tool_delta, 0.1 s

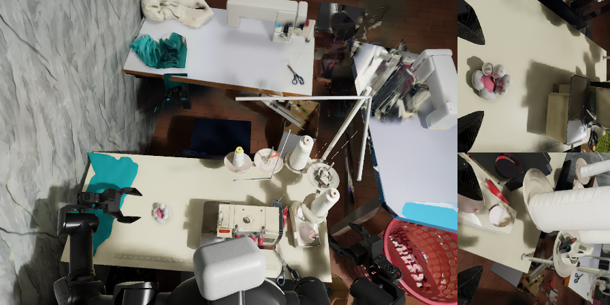R 429 1129 214, -31 59 75, 92 -2 40, 92. L -388 1203 320, 74 67 7, 6 4 -100, 92. Camera 1327, -1 90 44, 100 1 0

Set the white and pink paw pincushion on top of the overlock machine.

L495499518481497514500
